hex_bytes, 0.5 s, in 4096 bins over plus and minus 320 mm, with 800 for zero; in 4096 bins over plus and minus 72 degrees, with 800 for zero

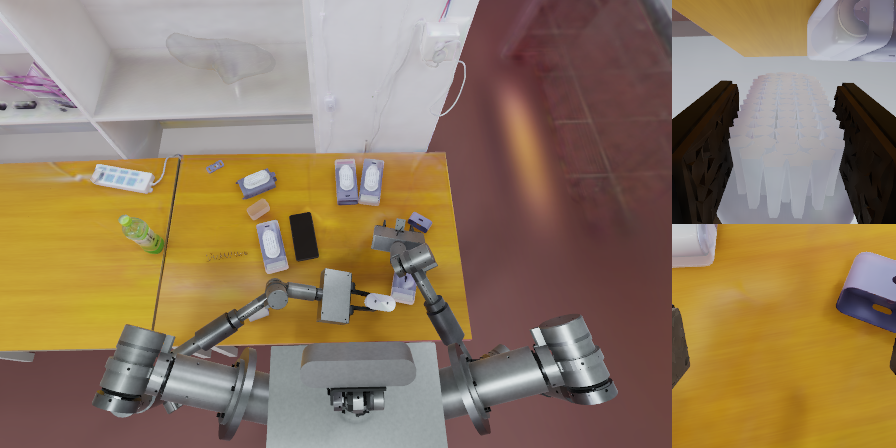R 187 1151 512, 13 71 69, 98 0 -19, 78. L 96 1164 271, 94 34 -6, 7 -2 100, 33. Camera 1248, -1 91 41, 100 1 0

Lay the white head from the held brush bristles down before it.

A35631A3E81C7EF7E60007BB6FDA227CF8357E9A08
